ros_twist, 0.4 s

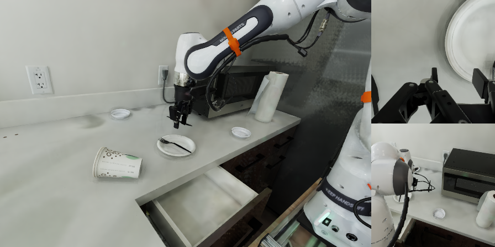R 530 241 70, 1 -1 -100, -33 94 -1, 51. Camera -14 658 396, 70 -57 -42, -59 -80 11

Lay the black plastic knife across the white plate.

twist: {linear: {x: 0.103, y: -0.068, z: 0.014}, angular: {x: 0.02, y: -0.02, z: -0.01}}
gripper: {position: 0.051}
